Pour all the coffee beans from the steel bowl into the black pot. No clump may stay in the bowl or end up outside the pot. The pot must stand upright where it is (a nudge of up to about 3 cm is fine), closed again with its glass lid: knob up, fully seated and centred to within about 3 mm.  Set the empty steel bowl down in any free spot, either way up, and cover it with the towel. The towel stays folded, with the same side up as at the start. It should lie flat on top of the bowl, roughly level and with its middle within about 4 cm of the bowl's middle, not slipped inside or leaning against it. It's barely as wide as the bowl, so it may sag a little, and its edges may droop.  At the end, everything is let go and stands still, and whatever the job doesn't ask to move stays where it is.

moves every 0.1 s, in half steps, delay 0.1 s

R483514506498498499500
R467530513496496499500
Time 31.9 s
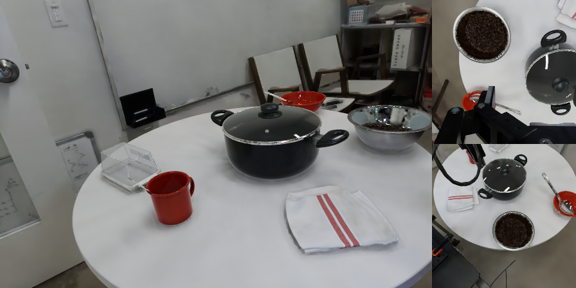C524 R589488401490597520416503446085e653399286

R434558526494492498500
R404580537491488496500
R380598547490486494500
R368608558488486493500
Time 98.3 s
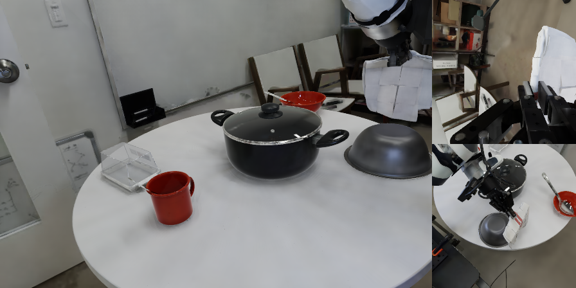C524 R610535429562555557471583452009e607404331

hold
hold
hold
hold
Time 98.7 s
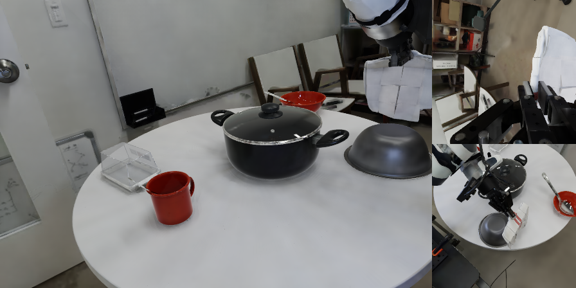C524 R610535428562554556472583451009e607404331

hold
R492520488
R484540474497500501491
R474568456497500503491
R468588444496500505491
R461602440493502508491
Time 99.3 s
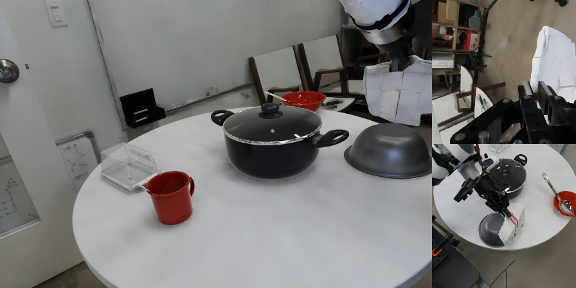C524 R608538424562556556472582449009e606405331

R458608438492502510491
R455606439489502511491
R454600441489502511491
R455594439489502513491
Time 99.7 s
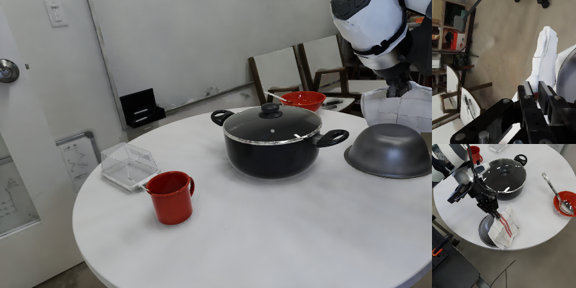C524 R603550413560561552470577444009e600408332

R453588439487502512491
R455582439486502514491
R457576440486502514491
R462572444486502514491
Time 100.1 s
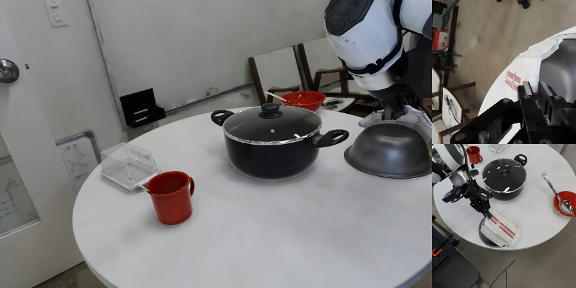C524 R596560404557567547466571439009e595411333

R466570446484502513491
R472568457484504513491
R479566466485502511491
R484566474486502509491
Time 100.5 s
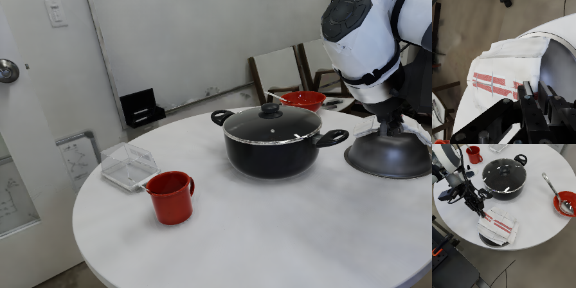C524 R591567396553573542463565434009e592413334

R488564480486502509491
R491554490488502508491
R493544497493502506491
R492534503496502505491
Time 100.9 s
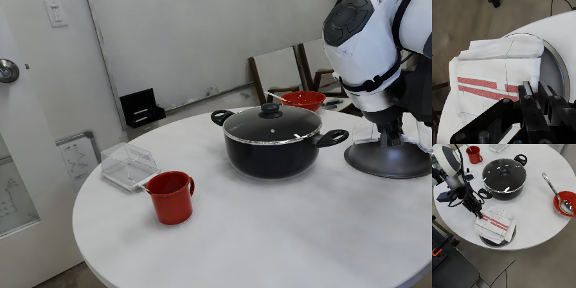C524 R590572392551577538461561431009e591415335

R492530503
R492530503
R492530503
R494526504
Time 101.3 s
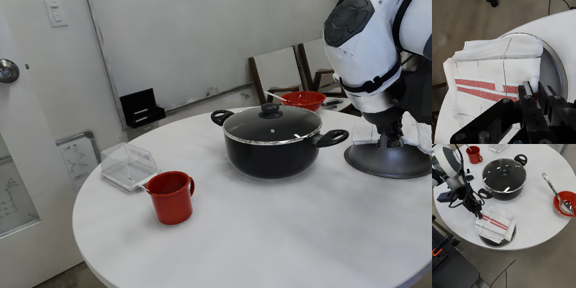C524 R590573392551578538460560431009e590416335

R498520506
R498512506
R499504504
hold
